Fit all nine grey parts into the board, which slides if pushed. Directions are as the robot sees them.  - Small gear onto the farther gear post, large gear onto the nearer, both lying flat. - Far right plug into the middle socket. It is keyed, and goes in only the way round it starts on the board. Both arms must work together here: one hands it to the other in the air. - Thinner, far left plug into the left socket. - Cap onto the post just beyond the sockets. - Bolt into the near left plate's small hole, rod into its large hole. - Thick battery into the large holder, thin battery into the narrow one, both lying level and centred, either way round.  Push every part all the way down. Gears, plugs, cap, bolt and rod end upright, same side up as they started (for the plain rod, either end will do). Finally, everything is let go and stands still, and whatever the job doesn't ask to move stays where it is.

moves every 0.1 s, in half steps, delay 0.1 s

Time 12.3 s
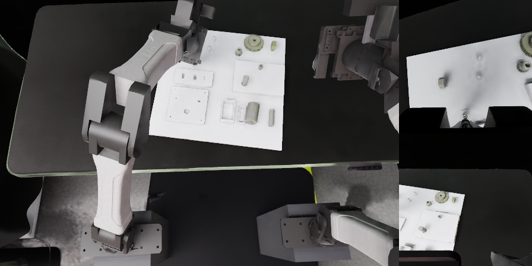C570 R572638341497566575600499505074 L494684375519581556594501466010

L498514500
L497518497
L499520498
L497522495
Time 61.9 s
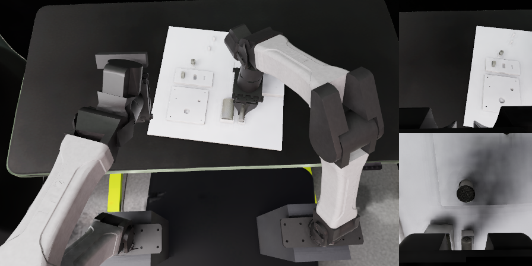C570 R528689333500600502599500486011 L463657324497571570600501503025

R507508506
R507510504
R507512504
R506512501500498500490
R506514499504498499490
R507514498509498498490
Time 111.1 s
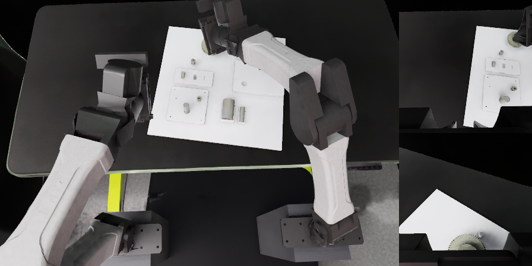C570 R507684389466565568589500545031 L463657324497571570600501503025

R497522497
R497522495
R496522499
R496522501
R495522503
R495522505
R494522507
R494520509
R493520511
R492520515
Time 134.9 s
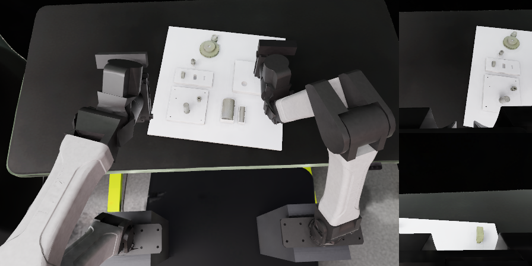C570 R550688381509523597600497491026 L463657324497571570600501503025

R519478490511506505500
R519484490509504504500
R519496488507504504500
R522502487505504503500
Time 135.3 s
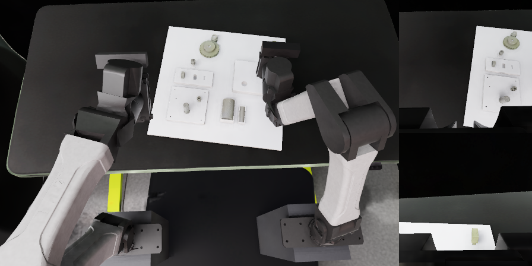C570 R551686381510518598599498490026 L463657324497571570600501503025

R522510487
R518510486
R513502489
R511496490
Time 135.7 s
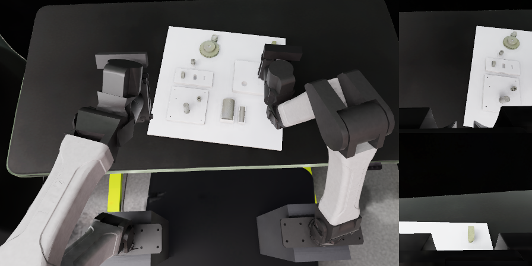C570 R553688380511518598599498489026 L463657324497571570600501503025

R510494492
R510494492
R510494492
R508494494
R503492497
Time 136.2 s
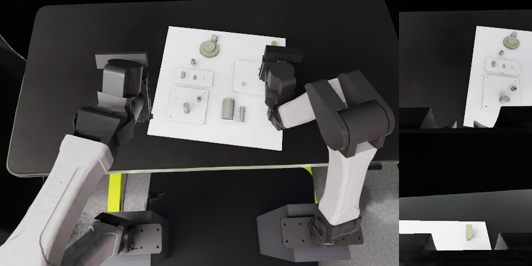C570 R554689379512519598599498488026 L463657324497571570600501503025

R500488500
R498488501
R498488501
R498488501
R498488501
R500488502
R500490502
R500490502
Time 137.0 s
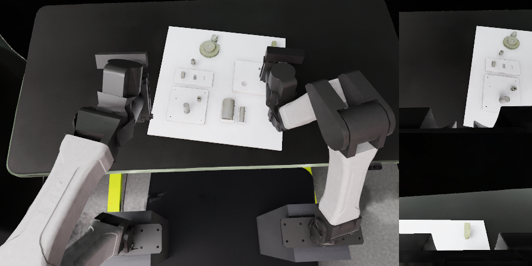C570 R554688379512518598599499488026 L463657324497571570600501503025

R500494500
hold
hold
hold
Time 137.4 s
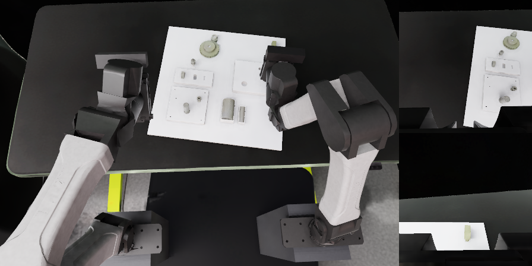C570 R554688379512517598599499488026 L463657324497571570600501503025

hold
R504504519502502500508
R506508534502502500508
R505508538
R502516544
R499530537
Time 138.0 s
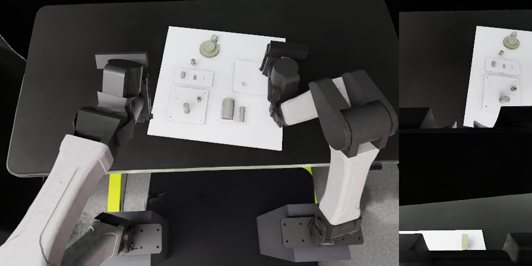C570 R556684383514514598599501486034 L463657324497571570600501503025

R498534534494498499500
R497534528494498499500
R496532524
R496532524494498499500
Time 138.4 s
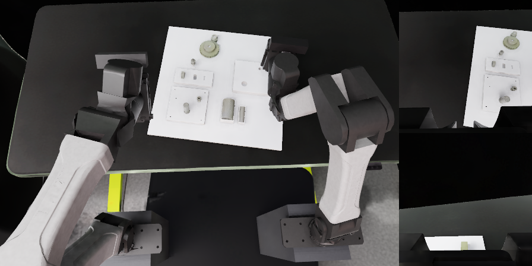C570 R556685387514514598599501485034 L463657324497571570600501503025

R496534524494498499500
R498534526494498499500
R496534524494498499500
R496532517494498499500
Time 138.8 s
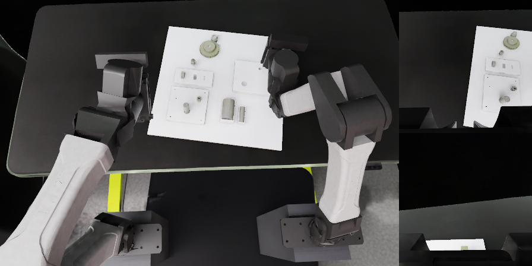C570 R557686389514514598599501485034 L463657324497571570600501503025

R495532511494498499500
R494532509492498498500
R494532509492498498500
R494530509494498499500
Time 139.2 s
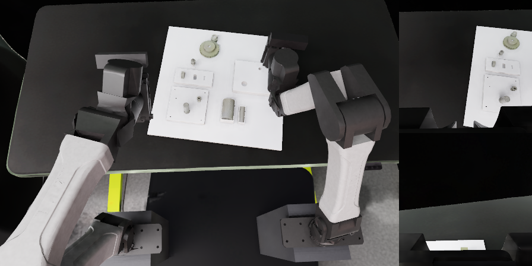C570 R557687390514515598599501485034 L463657324497571570600501503025

R496522507
R497516503
R497506503
hold
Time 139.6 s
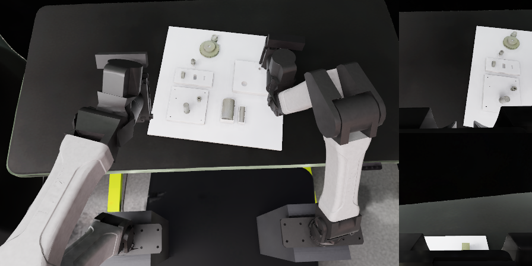C570 R556690391514516598599500486034 L463657324497571570600501503025

hold
hold
hold
hold
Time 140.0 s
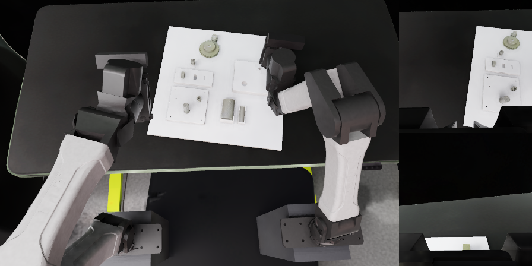C570 R556690391514516598599500486034 L463657324497571570600501503025

hold
hold
R500500500500500500465 L500500500500500500509
R500500500500500498465 L500500500500500500509
R500500500500500498480
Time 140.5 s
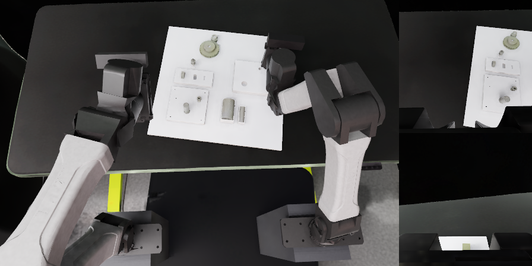C570 R556690391514516598599500486009 L463657324497571570600501503036

R500500500500500500491
R500500500500500500491
R500500498500500500491
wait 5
R500482498
R499466498
R487444485504496499491 L521498517
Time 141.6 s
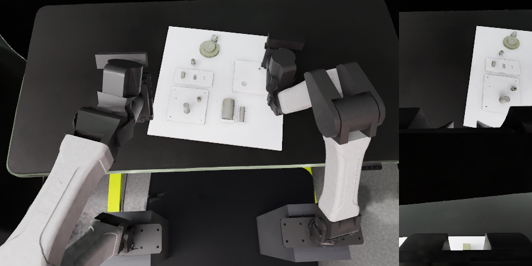C570 R556690391514517598599500486009 L463657324497571570600501503034

R474422473508494500491 L541498533498500500500
R457418455512492501491 L560494550
R440424442515490499491 L570486558500498498500
R438442440513490499491 L564480557
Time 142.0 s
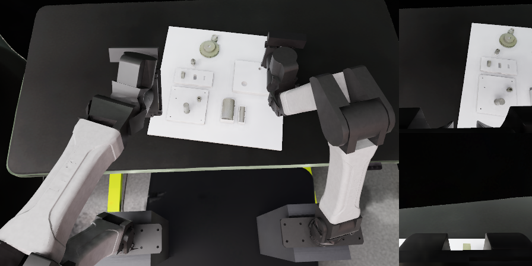C570 R551682386510514599600501490009 L470659329498574567600502501034

R444458435511490498491 L564482559500494498500
R450462434513492499491 L566484557498494500500
R447462432515492497491 L570488558496494499500
R465468450511496498491 L548490540
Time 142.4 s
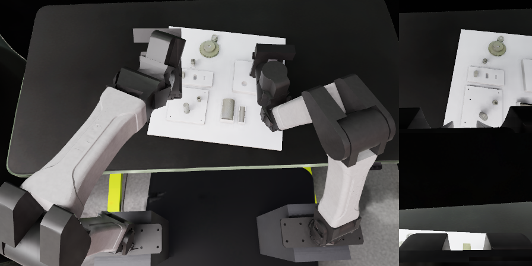C570 R541679377502509600600502498009 L481658338498576565600502501034

R469470451509498498491 L548490540500494498500
R467466449511498498491 L555488544498494500500
R461462441513498499491 L573490557496496499500
R470466456511498498491 L554494540
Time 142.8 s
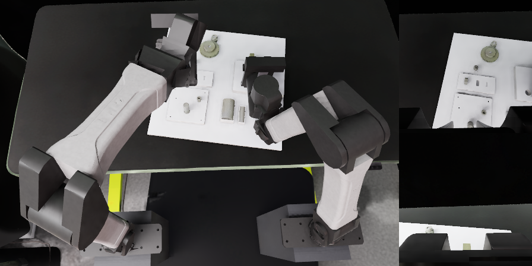C570 R533678369498505600600501502009 L490657345497578563600502502034

R477470459509500498491 L555496536499496498500
R479470458508500500491 L563496536496496499500
R474468453508500500491 L581496546
R469468451508498500491 L590504534496498499500
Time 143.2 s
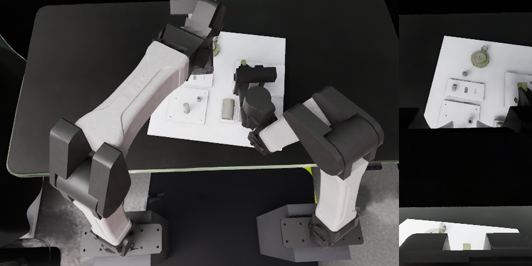C570 R528677364495503600600500505009 L499656351497579561600502503034

R475466457508500500491 L589508524496496499500
R484470463508502500491 L584508518499496498500
R496472474506504501491 L574508510499496498500
R504474484506504501491 L559510502
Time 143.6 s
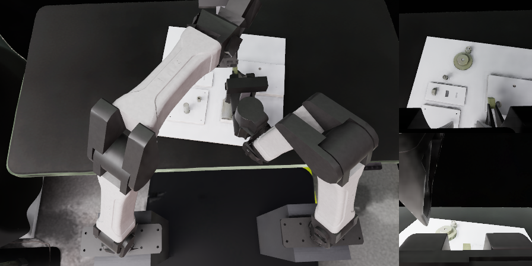C570 R522676359493501600600500507009 L512658354497582558600502502034

R509476490504504501491 L549508500
R507476489 L541508500
R507476489 L533508500
R505476489 L529510501
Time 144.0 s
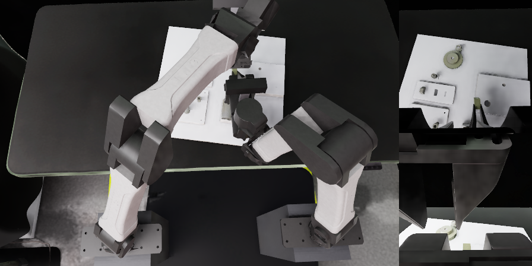C570 R523675358495501600600500505009 L518659353498582558600501503034

R502480492 L525512500
R501490494 L525514500500498502500
L525514500
L525514500
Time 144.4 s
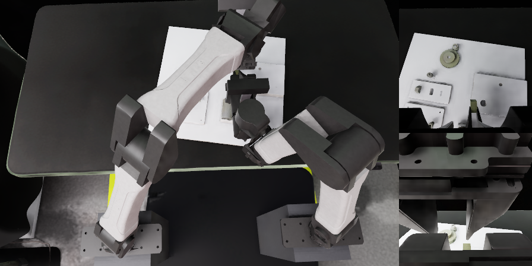C570 R523673357495499600600500505009 L521660353497582557600501504034

L520510501
L516508500
L512506501
L510506500
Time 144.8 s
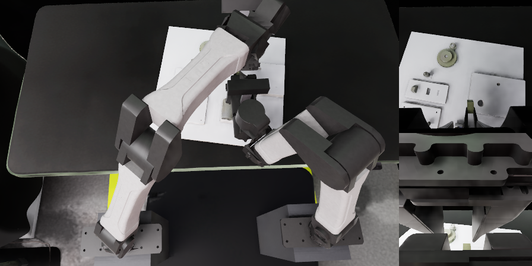C570 R524673357495499600600500505009 L522661353497582557600501504034

L510506500
L510506500
L508506500
L504504499
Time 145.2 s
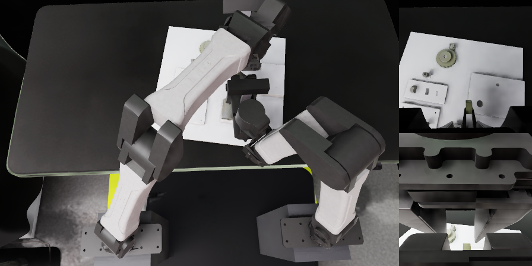C570 R524673357495499600600500505009 L523661353497582557600502504034

hold
hold
hold
hold
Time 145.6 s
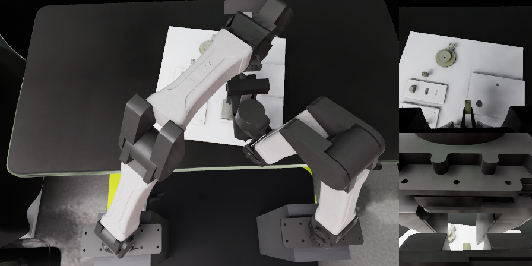C570 R524673357495499600600500505009 L523661353496582558600502504034

hold
L501516513
L501528523
L500532525
L495530528
L495524528
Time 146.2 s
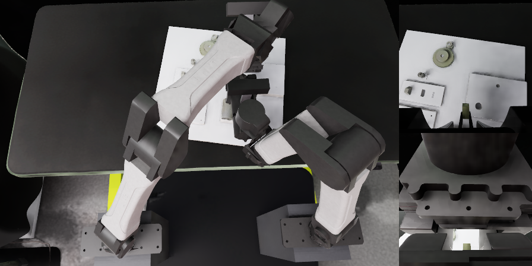C570 R524673357495499600600500505009 L525666355496582557600503504034

L493518527501500496500
L490518526
L489514522
L489516520
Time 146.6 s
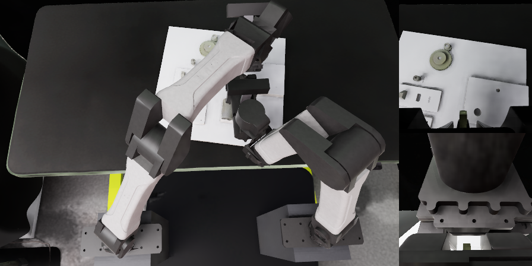C570 R524673357495499600600500505009 L525668358496581558600501505034

L491520518
L493520521
L491516518
L492510517
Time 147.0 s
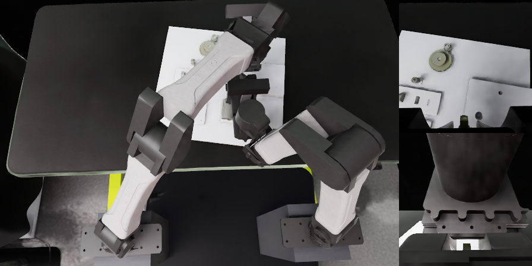C570 R524673357495499600600500505009 L525671359495582557600502505034

L492502515
L493500513
L493500511
L493502511
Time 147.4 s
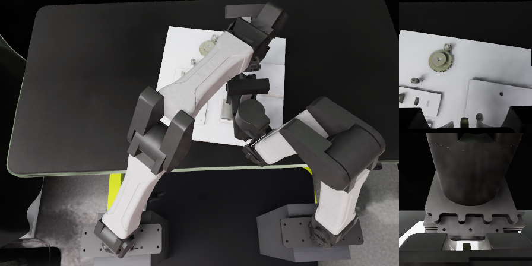C570 R524673357495499600600500505009 L525671360496582558600502505034

L494502509
L495502503
hold
hold
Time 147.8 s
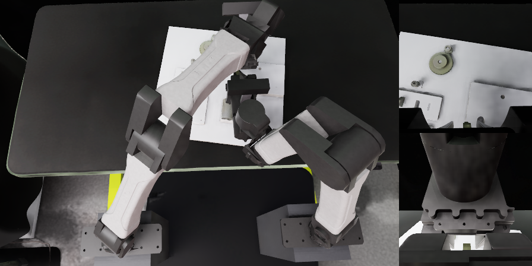C570 R524673357495499600600500505009 L524671361497582557600501504034

hold
hold
hold
L500502498500500502466
L500502500500500502466
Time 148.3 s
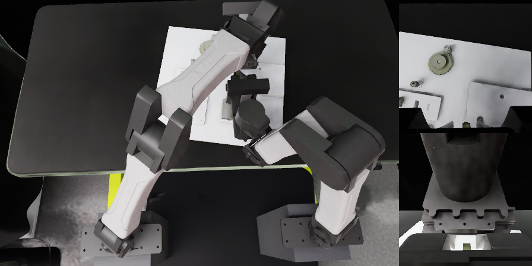C570 R524673357495499600600500505009 L524671361497582557600500504020

L500502500500500502481
L498502500500500502492
L498502500500500502492
L498502500500500502492
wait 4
R500500502500500500525
R500500502500500500525
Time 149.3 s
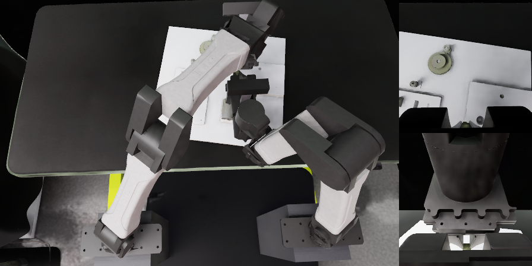C570 R523673357495499600600500505012 L524672361497582557600501504009

R502500500502500500521
L502494500
R501500486 L502492500
R503504470 L501492502
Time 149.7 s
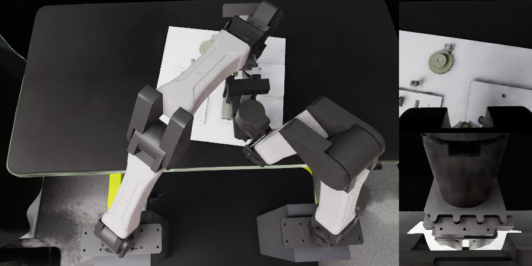C570 R524673357495498600600500505034 L523673361496582557600502504009

R514504450495500497500 L501492502
R523498440490500498500 L501492502
R543492440482502500500 L502494500
R556492446472502504500 L502494500
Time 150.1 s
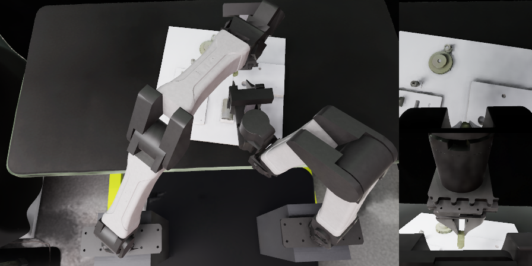C570 R528674347494507600600495506034 L524672361496582557600502504009

R541486467481502510500 L502496500
R540478481480502514500 L486498505501500496492
R549492483469500509500 L471502509501502496492
R557486485465498510500 L447508514500508492492
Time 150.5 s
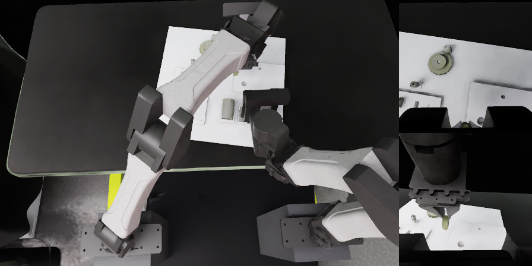C570 R539675340499527596600492504034 L524673362497581558600501504009

R549466493467498517500 L425508513496512491492
R532456497469496517500 L415500512495520486492
R520444503473494518500 L417496511496524483492
R504446507483492519500 L440494502496526485492
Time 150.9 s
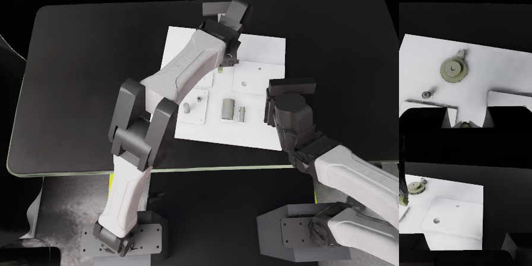C570 R551674334502550587600493502034 L509677368503582558600495501009

R506446499482494516500 L447504497496528485492
R511448490478494513500 L453512497498528483492
R507450498485496513500 L468510488497524487492
R503444503491496512500 L472510487497520489492
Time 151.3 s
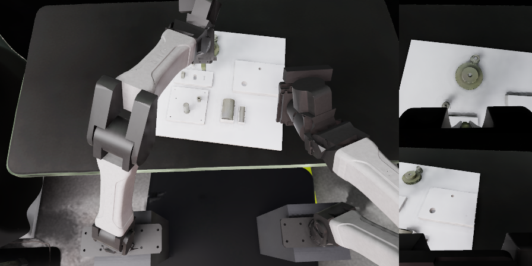C570 R556669331500563578600496503034 L499680370513582556599490493009

R502450499491496510500 L482506489498516489492
R505454495492498508500 L488504489500514490492
R501456502496498507500 L488500489500512492492
R501460506499498506500 L493498488499508494492
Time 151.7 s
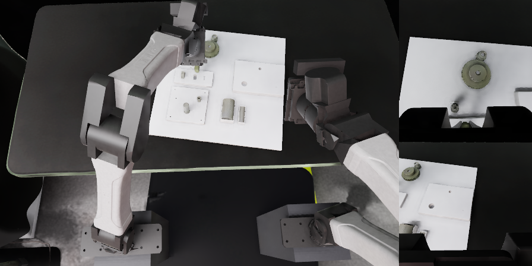C570 R558665327499569572600498503034 L496683371518582554598487488009

R501464506499498506500 L497496489501508494492
R501466504 L499500487501506494492
R501466504501496504500 L497502485499506496492
R503466505 L495500486
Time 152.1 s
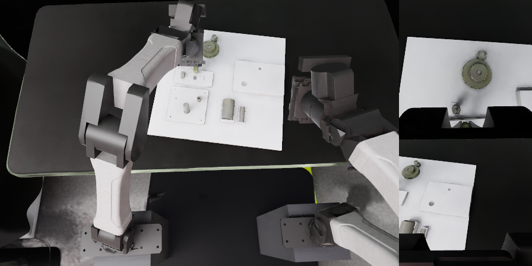C570 R559663326499572570600499503034 L496685371520582554598485486009

R503464505501498502500 L495500488
R500468508 L497502489
R497472512 L495502486
R497476514505498503500 L497500487
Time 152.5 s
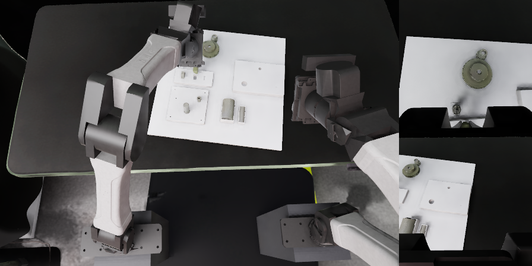C570 R560661325498572569600499503034 L496685371520581554598485485009

R497478512 L497500487
R497480512 L497500487
R497480512 L497500487
R498484510 L496494491
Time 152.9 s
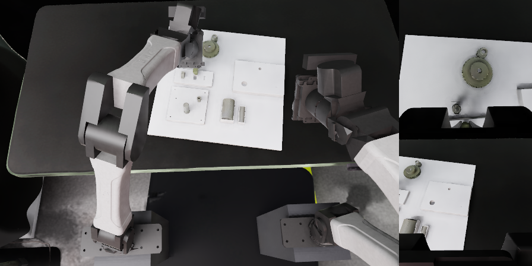C570 R560660325498572570600500504034 L496686370521582553598485485009

R498490508 L497490495
R499498504 L500490498
L500492500
L502496500
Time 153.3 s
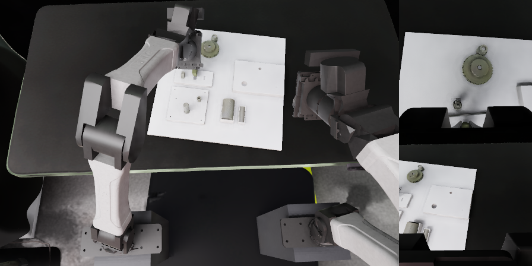C570 R560658326497571571600501504034 L496685369522582553597484484009

hold
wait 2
L500506500
L498510501
L498514500
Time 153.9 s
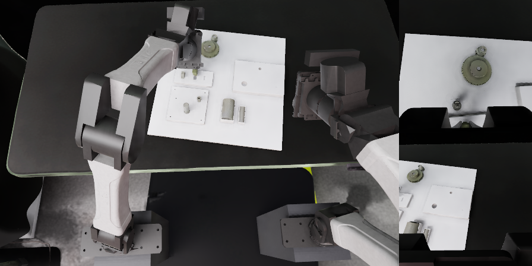C570 R560658326497571571600501504034 L496685370522581554597484484009

L499514498
L497514495
L497512495
L497508497
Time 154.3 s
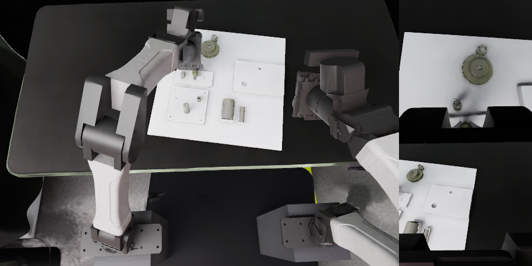C570 R560658326497571570600500504034 L496686369523581554597484484009

L497508497
L496508493
L494508490
L495508488
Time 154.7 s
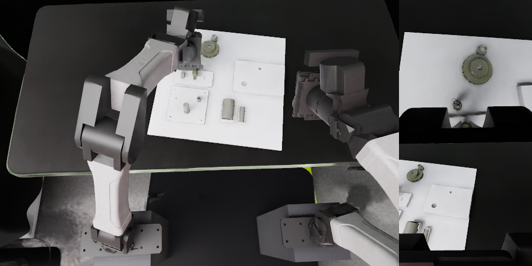C570 R560658326497571570600500504034 L496686369523581554597483484009

L494508490
L496508491
L496508491
L496508491
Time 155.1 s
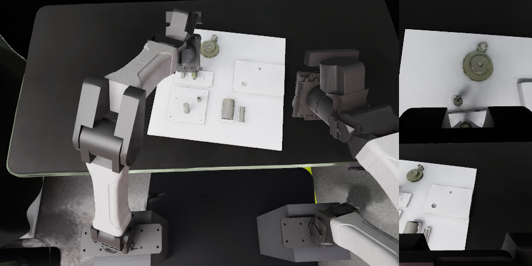C570 R560658326497571570600500504034 L495686368523581554597483484009

L496506491
L496506491
L496506491
L496508493
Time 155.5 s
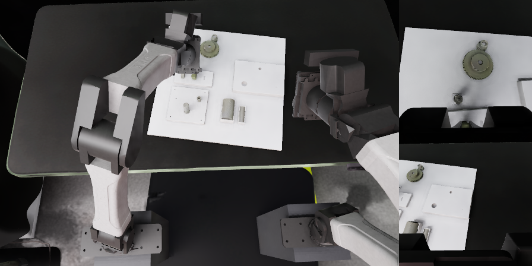C570 R560658326497571570600500504034 L495687367523581555597483484009

L496510493
L497512495
L497514495
L497514495
L497514495
L497514495
L497514495
L497514495
L497514497
L497514497
L497514497
L497512497
L499512496
L499512496
L499512496
L499512496
L499512496
L499512496
L499512498
L499510496
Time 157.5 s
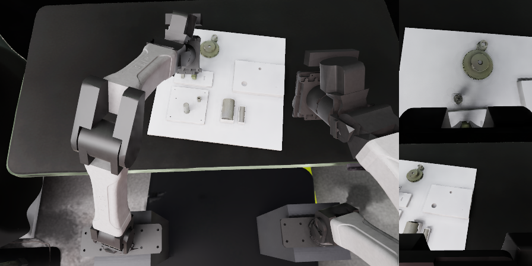C570 R560658326497571570600500504034 L495687367523580555597483484009

L499506496
L499506496
L499506496
L500506498495500503492
L502508500494498507492
L505508505493498511492
L502508507490498514492
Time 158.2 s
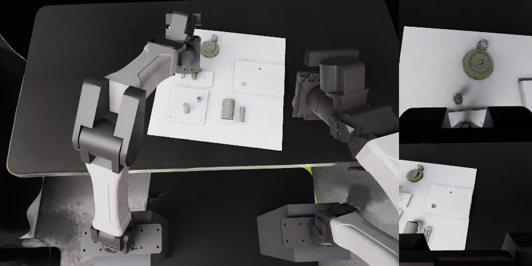C570 R560658326497571570600500504034 L495687367523582553597483484009

L500508508491496518492
L500508508493498519492
L501508506495498519492
L501506506495498519492
